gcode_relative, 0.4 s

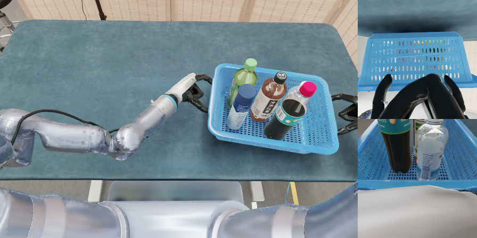R 347 -439 98, 13 84 -52, 99 -15 0, 96, tips -16 77 132, -24 158 132, -27 83 82, -42 84 70, -57 82 62. L 401 -99 98, -11 -97 -20, 99 -12 2, 90, tips 21 76 133, 33 153 134, 32 80 79, 45 82 66, 61 82 59. Camera -12 -8 666, 51 1 -86, 4 -100 1

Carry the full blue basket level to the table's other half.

T1 G91 G1 X0.2 Y0.3 Z0.1 A-0.2 B0.3 C0.0 S96.0
T2 G91 G1 X-0.4 Y0.0 Z0.3 A0.2 B0.3 C0.3 S95.0
